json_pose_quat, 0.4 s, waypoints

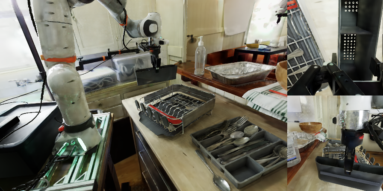R 430 385 236, -5 1 -100, -16 99 2, 51. Camera 283 -563 507, 4 90 -43, 99 -10 -11
{"arm": {"position": [0.430, 0.385, 0.236], "rotation": [0.023, 0.082, -0.996, -0.009], "gripper": 0.051}}

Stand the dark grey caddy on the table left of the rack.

{"arm": {"position": [0.383, 0.416, 0.157], "rotation": [0.001, 0.256, -0.967, -0.002], "gripper": 0.011}}
